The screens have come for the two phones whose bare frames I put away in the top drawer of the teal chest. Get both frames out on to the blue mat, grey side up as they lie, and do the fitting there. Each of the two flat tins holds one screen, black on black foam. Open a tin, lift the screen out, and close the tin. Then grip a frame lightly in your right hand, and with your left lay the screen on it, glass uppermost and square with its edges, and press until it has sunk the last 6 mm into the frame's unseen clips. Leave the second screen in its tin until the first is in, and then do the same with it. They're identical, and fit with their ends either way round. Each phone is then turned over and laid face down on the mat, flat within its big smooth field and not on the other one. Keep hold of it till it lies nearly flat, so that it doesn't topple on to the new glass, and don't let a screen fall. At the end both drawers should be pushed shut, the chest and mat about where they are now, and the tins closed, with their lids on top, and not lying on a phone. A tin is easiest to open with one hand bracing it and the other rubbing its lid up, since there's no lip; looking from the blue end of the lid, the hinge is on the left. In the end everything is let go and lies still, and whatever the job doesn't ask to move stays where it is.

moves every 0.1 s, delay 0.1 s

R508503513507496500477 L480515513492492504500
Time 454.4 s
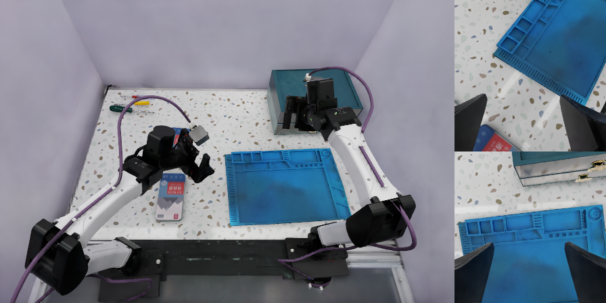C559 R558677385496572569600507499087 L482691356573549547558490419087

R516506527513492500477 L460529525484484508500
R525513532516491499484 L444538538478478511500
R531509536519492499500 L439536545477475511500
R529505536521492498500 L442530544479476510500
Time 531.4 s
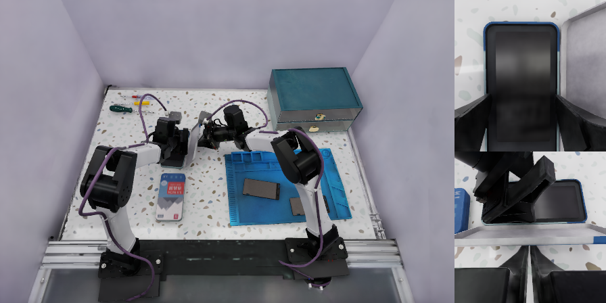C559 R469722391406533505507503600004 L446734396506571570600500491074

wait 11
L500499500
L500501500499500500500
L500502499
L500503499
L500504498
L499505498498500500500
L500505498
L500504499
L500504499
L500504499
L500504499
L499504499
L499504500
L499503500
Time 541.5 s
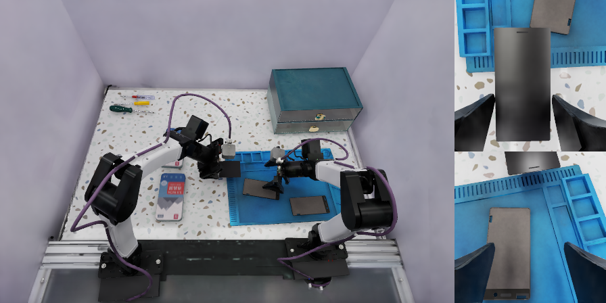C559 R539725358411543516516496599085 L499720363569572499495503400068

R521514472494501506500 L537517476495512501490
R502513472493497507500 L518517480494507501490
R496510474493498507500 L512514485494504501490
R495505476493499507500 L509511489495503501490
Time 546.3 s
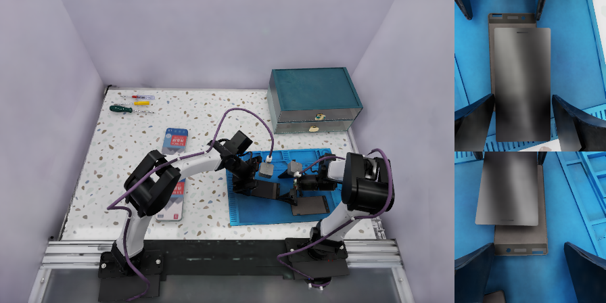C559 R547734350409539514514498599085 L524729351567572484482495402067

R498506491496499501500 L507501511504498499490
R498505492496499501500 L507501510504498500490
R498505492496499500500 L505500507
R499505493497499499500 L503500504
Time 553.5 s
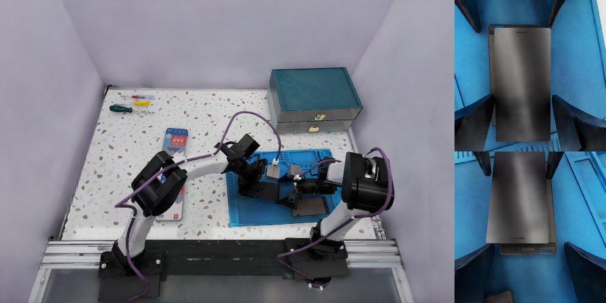C559 R546735347408538513514501599085 L529731349565574484483494402067

L508495509504499496490
L508495509504499496490
L504494510504499496490
L500493511504499496490
L495493512504499496490
L491492513504499496490
L488491514504500496490
L486490513504500497490
L491490512504500497490
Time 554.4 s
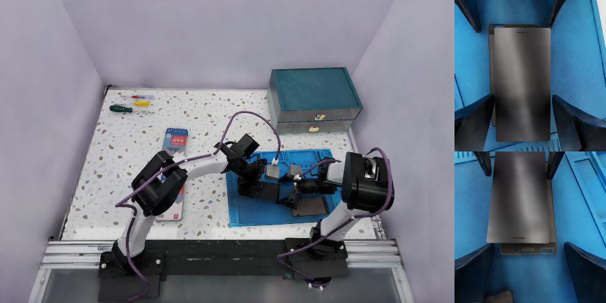C559 R546735347408538513514501599085 L529731351566573485483495402068

L495492506503500498490
L501493502503501499490
L502494502
L503494502
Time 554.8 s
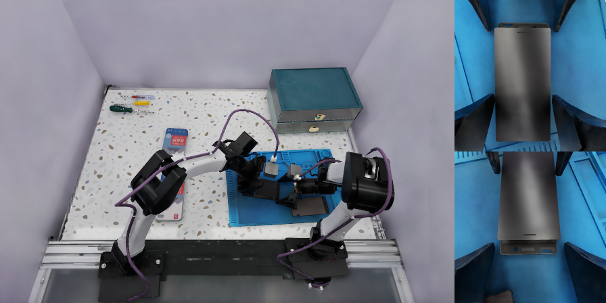C559 R546735347408538513514501599085 L528731352567573486484496401068

L505495501
L506498500
L505501499
L502503500
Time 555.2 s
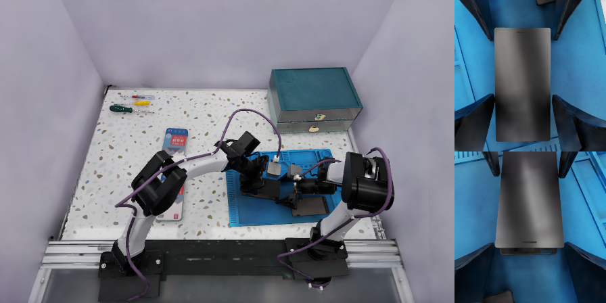C559 R546735347408538513514501599085 L531729352568572486482498402068

L499502501
L497501503
L497500504
L497500504
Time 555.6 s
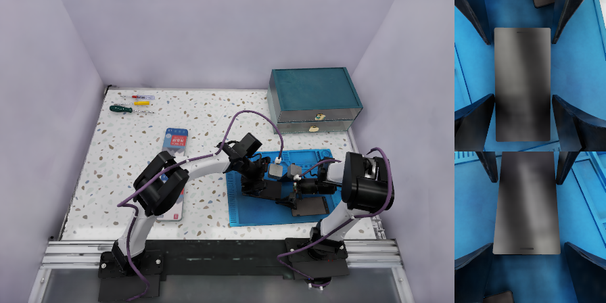C559 R546735347408538512514501599085 L532730351568572486482498402068

L496500503
L496500503
L496500502
L497500502
L497500501
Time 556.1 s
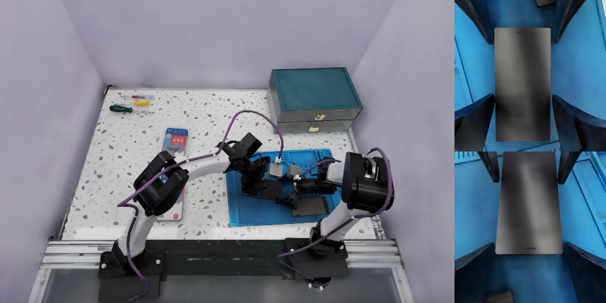C559 R546735347408538512514501599085 L532730352567573487483498401068

L497500501
L498500500
L498500500
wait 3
L499500498
hold
R500500500500500499480 L498501499
R500500500500500499480 L496502500
R500500500500500500485 L496505500500499500490
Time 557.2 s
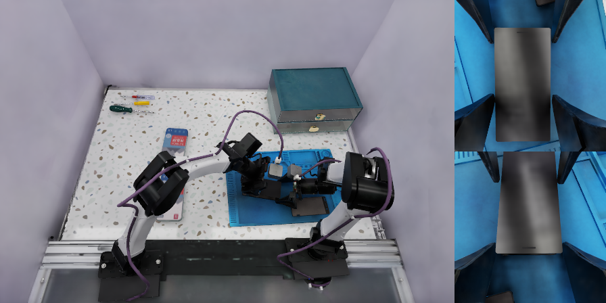C559 R546735347408538512514501599069 L532730352567573487483498401068

L496508499
L496511500
L496513499
R500500500500500499506 L496514499499499501490
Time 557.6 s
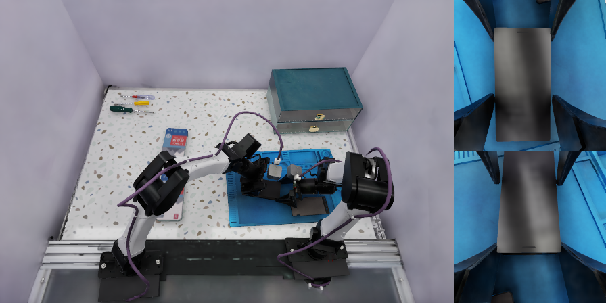C559 R546735347408538512514501599069 L531732352567573487483498401068

L496515498
L493519496497499504490
L489525494497499506490
L485530492495499508490
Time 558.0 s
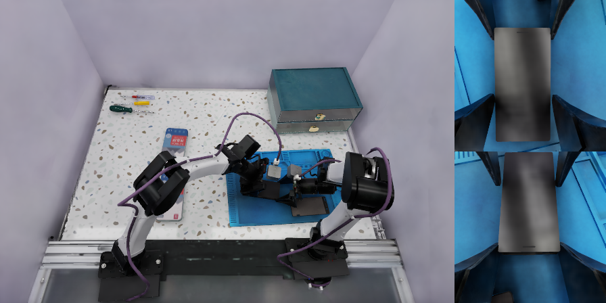C559 R546735347408538512514501599069 L531733352567573488483498401068

L481534490494498510490
L477539487493498512490
L472544484492498515490
L472547484492498516490
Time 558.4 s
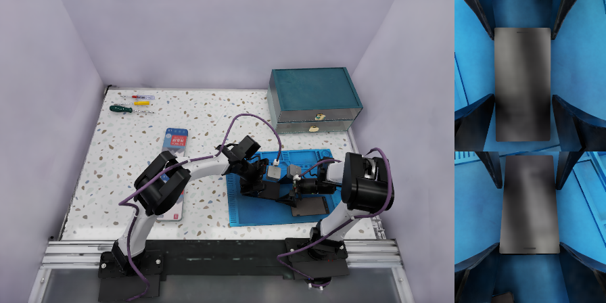C559 R546735347408538512514502599069 L531734351568573487484498401068

L472549485492498516490
L479537488495499512490
L483528491496500509490
L486521492497500507490
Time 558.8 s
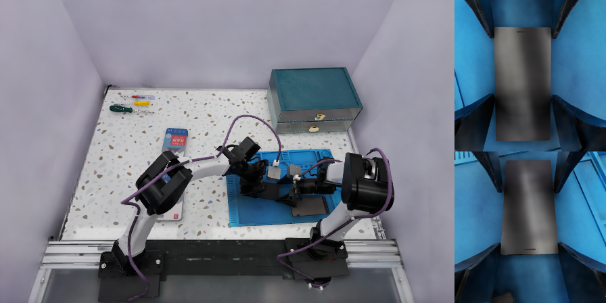C559 R546735347408538512514502599069 L531735351567573487484497401068

L488517494498500506490
L490514495499500505490
L492511496499501504490
L493508497499501503490
L495506498500501502490
L496504498
L498501499501501500490
L499499500
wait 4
R501499500500500500490 L497501497500502501514
L494503494499502502513
R500501493495499500490 L488493493498503502511
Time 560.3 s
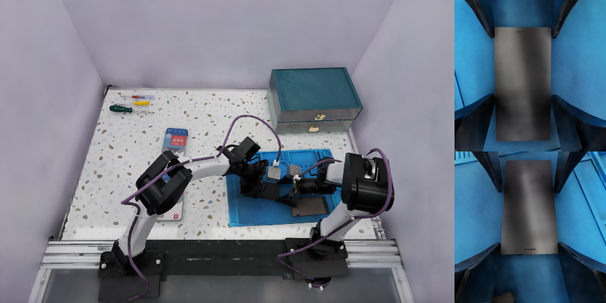C559 R546735347409539512514501599069 L531736351567573487483497401079

R500502485490499499490 L483481494498503502500
R503495483486498496490 L471465501499500500500
R506489482483498492490 L463450508500497498500
R512479483481496486490 L451448513499489497500
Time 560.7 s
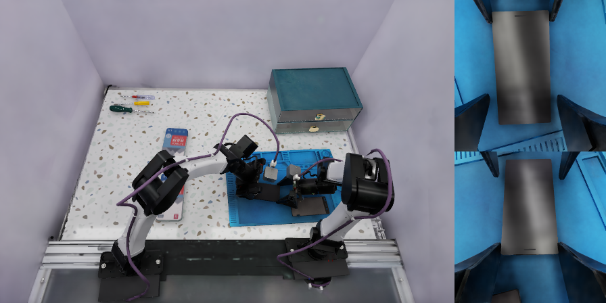C559 R547734344410543507512509599069 L524730352564575487484497401080

R517471487482494481490 L444455512497483497500
R522461496484493476490 L440477501493476500500
R524454503486492473490 L442494492489471503500
R525453505487492471490 L442506488487466505500
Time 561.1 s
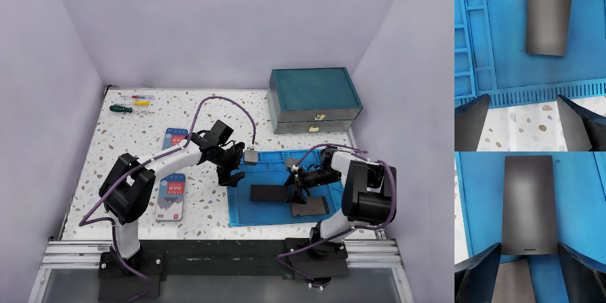C559 R554725344424565494508518598069 L504718356566575499504495400080

R525456505487493470490 L442509491488462505500
R525462504489494469490 L440508493489460504500
R526466506490495468490 L438506497490458504500
R526471508494495467490 L439505498491458504500
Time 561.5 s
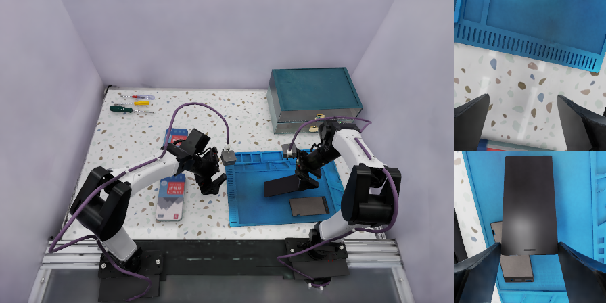C559 R563712349451586484506522597069 L484721350559580512538485409080

R526473511497496466490 L440506497491458505500
R526476513501496466490 L439509495490458505500
R526477516504497466490 L438510494489458505500
R526481517506497466490 L436511492489458506500
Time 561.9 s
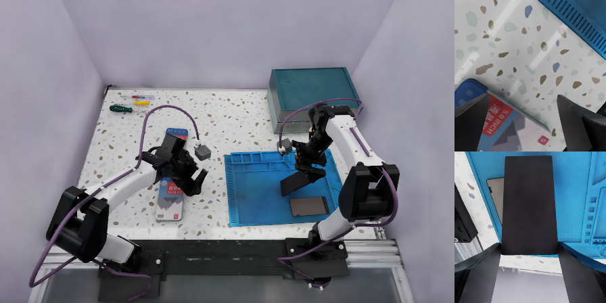C559 R571704352485597481505520598069 L464722349547584527570483431080

R526483518507498466490 L436512490488459506500
R525486519507497466490 L436512488488459506500
R524488521508497466490 L436513488488459506500
R522493526510496466490 L438513488489461505500
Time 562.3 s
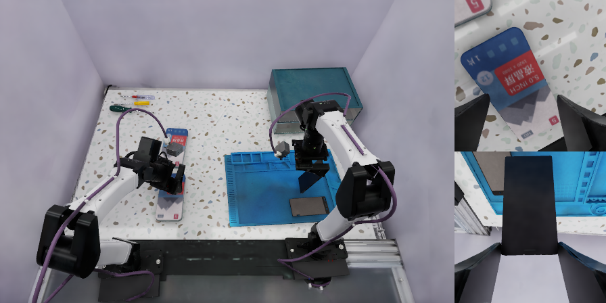C559 R579700355521597484505515599069 L444723347530589535592483465080

R521496530513495466490 L440512490490463504500
R520504527515494467490 L459509492493474503500
R520513522516494467490 L477507493495483502500
R513525507512495471490 L493506494496492501500
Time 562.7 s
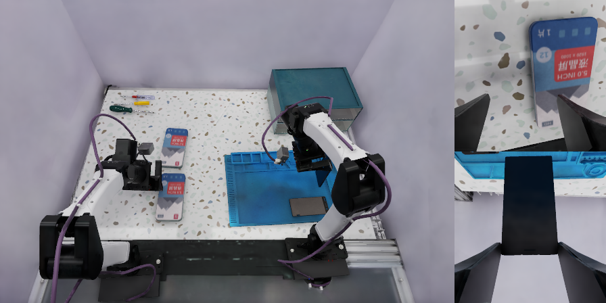C559 R585700358553584494500508600069 L429725345516592537599485495080

R505532498508496475490 L499506495497495500500
R481536499506497488490 L499505496497496500500
R461537504504497500490 L499505496498496500500
R444537510505498516490 L499505496498496500500
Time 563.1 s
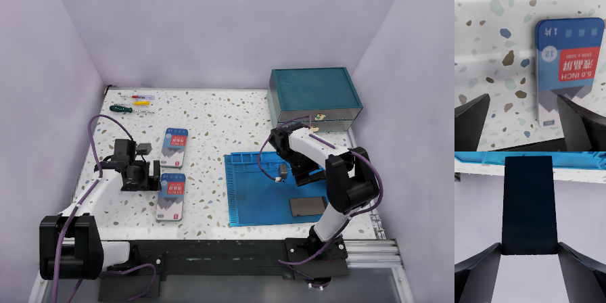C559 R584709356570571498493509599069 L429725345515592536599485497080

R436539509504500528490 L500505497498497500500
R431545510504501540490 L500503498
R422553512503501550490
R423559513502501556490
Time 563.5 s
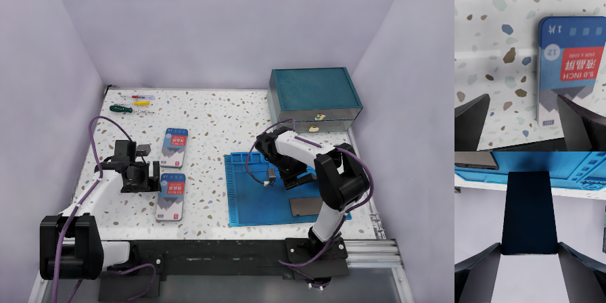C559 R574713355562578499489509599069 L428726344514593535599485500080

R426564515502500559490
R440561514501500554490
R456552513501500546490
R467539513502500536490
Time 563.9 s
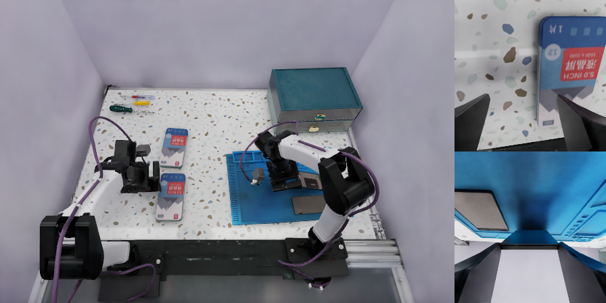C559 R563728354526596495491507599070 L428726344514593535599485500080

R472530512503499528490
R476523510503498521490
R479519508502499517490
R480514508502499515490
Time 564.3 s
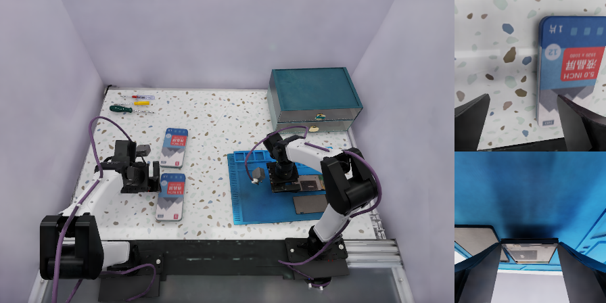C559 R562735354513599495492506599069 L428726344514593535599485500080

R480511508502499514490
R481509508502498513490
R481508508502498512490
R481508508502498512490
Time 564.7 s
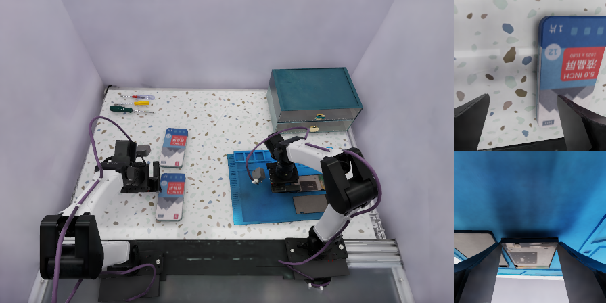C559 R562735354512599495492506600069 L428726344514593535599485500080

R481507508502498512490
R481507508502498511490
R482506508502498511490
R483504507502498509490
